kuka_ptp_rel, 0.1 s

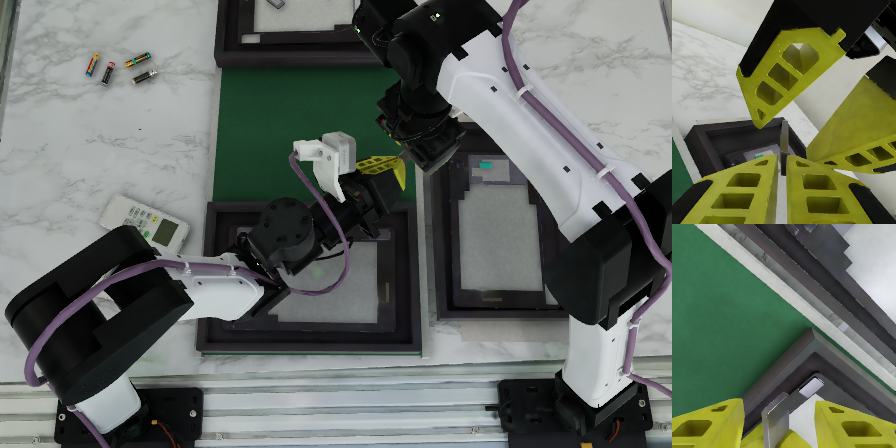R joints 35 116 115 -89 0 84, 316 -90 163, -1 0 -100, -78 -63 1, 35. L joints -50 107 36 70 0 -38, 299 -70 154, 63 -78 -2, -60 -50 62, 3. Camera -1 -2 856, 30 2 -95, -2 -100 -3

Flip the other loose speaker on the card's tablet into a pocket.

R: GRIP(35.9)
L: PTP_REL {A1 -0.02, A2 -0.18, A3 0.04, A4 -0.40, A5 -0.03, A6 -8.44}
L: GRIP(0.0)
